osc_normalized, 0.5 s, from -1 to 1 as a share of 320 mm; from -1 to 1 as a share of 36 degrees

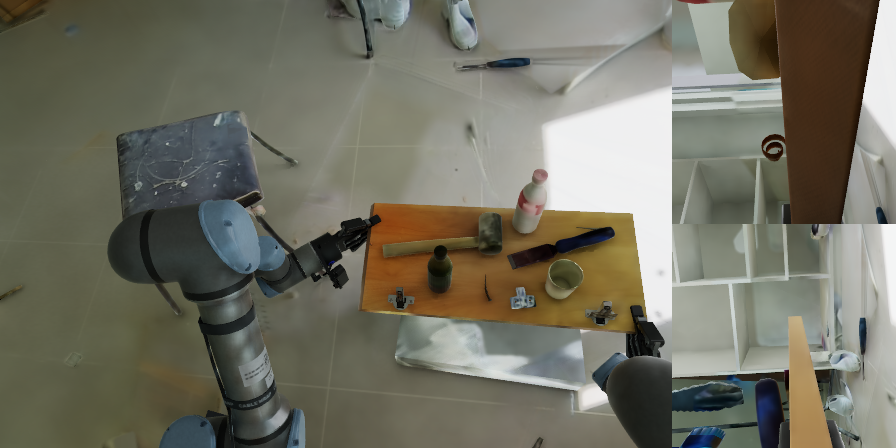R 490 -530 291, 97 24 -1, -2 4 -100, 18. L 602 59 294, 69 -72 0, 2 2 -100, 17. Camera 36 -195 1439, 41 27 -87, 26 -95 -17

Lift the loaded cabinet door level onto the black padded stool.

[0.130, 0.057, 0.424, -0.005, -0.006, 0.133, 1.00, -0.030, 0.075, 0.426, -0.010, -0.001, 0.136, 1.00]
